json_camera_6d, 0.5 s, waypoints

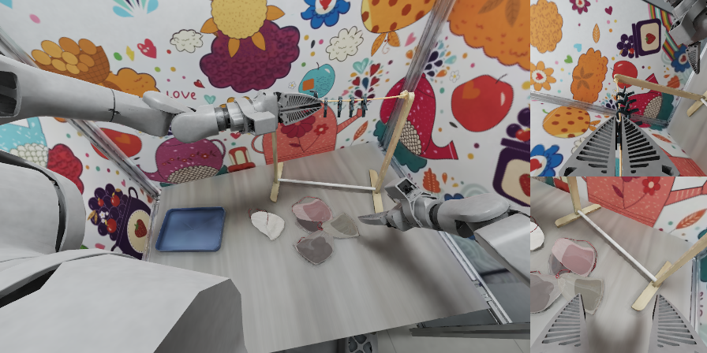R 367 103 708, -8 8 99, 81 -58 11, 119. L 137 -194 572, 95 -21 21, 6 82 56, 7. Base. Head 15 54. Camera 818, -14 -59 -80
{"right": {"position": [0.367, 0.103, 0.708], "rotation": [-0.586, -0.810, 0.016, 0.807, -0.581, 0.109], "gripper": 0.119}, "left": {"position": [0.137, -0.194, 0.572], "rotation": [0.294, 0.524, -0.799, 0.062, 0.824, 0.563], "gripper": 0.007}, "base": [0.000, 0.000, 0.000], "head": [0.258, 0.950]}

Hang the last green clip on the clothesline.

{"right": {"position": [0.367, 0.103, 0.708], "rotation": [-0.584, -0.811, 0.015, 0.808, -0.579, 0.108], "gripper": 0.119}, "left": {"position": [0.136, -0.192, 0.574], "rotation": [0.289, 0.524, -0.801, 0.061, 0.825, 0.562], "gripper": 0.023}, "base": [0.000, 0.000, 0.000], "head": [0.258, 0.949]}
